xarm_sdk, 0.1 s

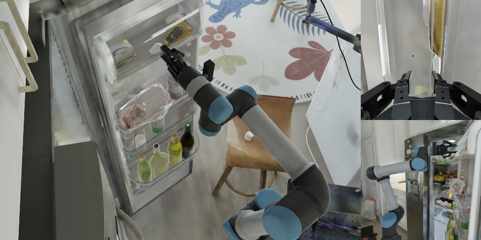R 489 116 1512, 100 -4 5, 5 0 -100, 32. Camera -283 703 2588, 42 -35 -84, -65 -76 0
arm.set_servo_cartesian([489.5, 115.6, 1512.2, -87.0, 0.2, -92.2])
arm.set_gripper_position(318)

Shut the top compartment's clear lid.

arm.set_servo_cartesian([489.3, 114.9, 1491.7, -84.9, 0.2, -92.2])
